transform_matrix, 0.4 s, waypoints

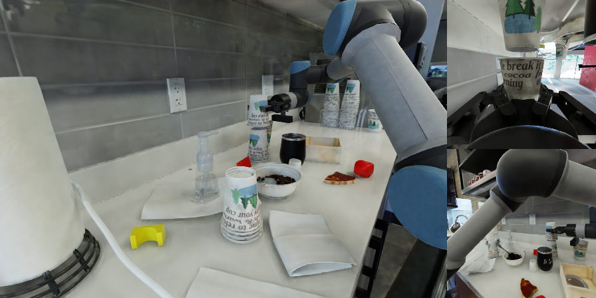R 646 -56 202, 0 100 -4, -100 0 1, 71. Camera 74 542 316, 76 -57 -31, -61 -79 -4
matrix: -0.010 -1.000 0.002 0.646 -0.043 0.003 0.999 -0.056 -0.999 0.010 -0.043 0.202; gripper: 0.071

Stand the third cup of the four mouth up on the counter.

matrix: 0.376 -0.926 0.045 0.648 -0.062 0.023 0.998 -0.087 -0.925 -0.378 -0.049 0.222
